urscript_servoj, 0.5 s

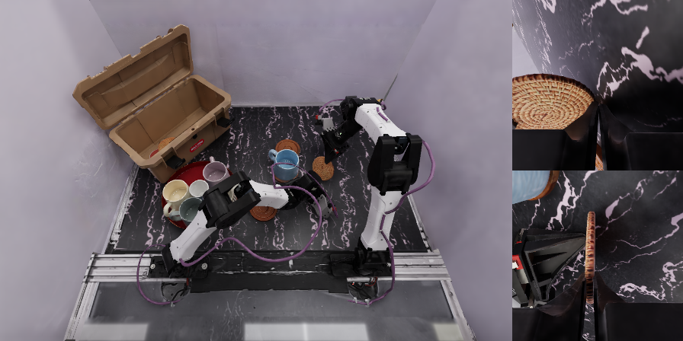R joints 2 124 105 -73 -28 -30, 376 -234 87, -5 46 -89, 51 -75 -42, 7. L joints -62 134 82 16 -4 88, 324 -199 10, 45 -67 -59, -32 49 -81, 0. Camera -125 23 852, 51 2 -86, 0 -100 -3
servoj([0.0290, 2.1662, 1.8301, -1.2816, -0.4858, -0.5268]) # right
rq_move(236) # right
servoj([-1.0783, 2.3441, 1.4374, 0.2848, -0.0770, 1.5307]) # left
rq_move(255) # left

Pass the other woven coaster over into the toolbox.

servoj([0.0255, 2.1825, 1.8451, -1.2954, -0.4854, -0.5409]) # right
rq_move(255) # right
servoj([-1.0803, 2.2452, 1.3782, 0.2499, -0.0782, 1.5236]) # left
